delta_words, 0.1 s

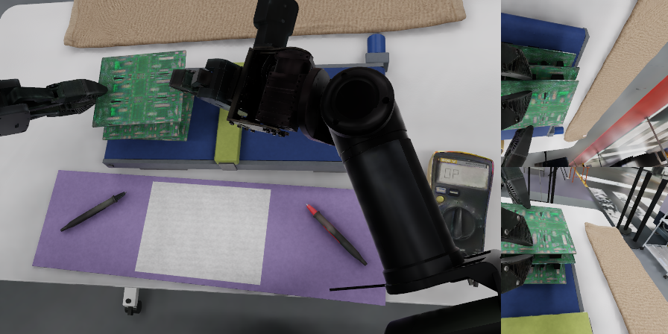R -216 619 384, -70 56 44, 62 78 -1, 12. L -356 620 382, 72 56 42, 61 -79 -1, 15. Camera 752, -16 92 35, 99 17 0

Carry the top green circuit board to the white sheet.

R left 2 up 2 tipaway 0 close 12 L right 0 tipaway 0 close 15
